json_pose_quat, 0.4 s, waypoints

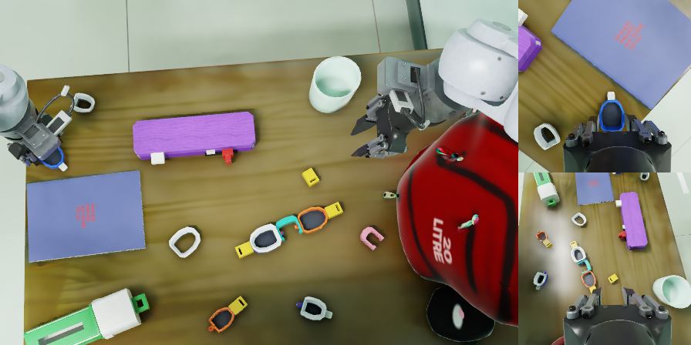R 447 -136 233, 3 38 -92, 100 -10 -1, 34. L 547 400 17, 2 2 -100, -67 74 0, 42. Camera 121 43 1229, 28 -2 -96, -9 -100 0
{"right": {"position": [0.447, -0.136, 0.233], "rotation": [0.135, -0.727, -0.659, -0.142], "gripper": 0.034}, "left": {"position": [0.547, 0.400, 0.017], "rotation": [0.015, -0.358, 0.933, 0.007], "gripper": 0.042}}

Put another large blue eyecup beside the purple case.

{"right": {"position": [0.451, -0.142, 0.238], "rotation": [0.131, -0.726, -0.660, -0.140], "gripper": 0.035}, "left": {"position": [0.547, 0.400, 0.023], "rotation": [0.015, -0.358, 0.934, 0.007], "gripper": 0.000}}
